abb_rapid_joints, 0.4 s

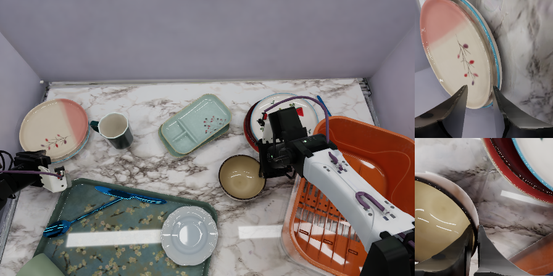R joints 15 117 89 -41 -8 7, 415 -161 57, 30 22 -93, 20 -96 -17, 7. L joints 26 112 67 -7 36 111, 465 461 52, 69 -30 -65, -69 0 -73, 32. Camera 159 -2 772, 45 -1 -89, -1 -100 0
T_ROB_R: MoveAbsJ [15.4,116.6,88.9,-40.8,-7.6,6.7], vmax, fine, tool0;
T_ROB_R: g_MoveTo 6.7;
T_ROB_L: MoveAbsJ [26.4,112.5,67.3,-6.7,36.2,110.7], vmax, fine, tool0;
T_ROB_L: g_MoveTo 31.8;

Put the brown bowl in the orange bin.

T_ROB_R: MoveAbsJ [15.6,116.5,90.6,-43.5,-7.6,7.5], vmax, fine, tool0;
T_ROB_R: g_MoveTo 0.0;
T_ROB_L: g_MoveTo 31.1;
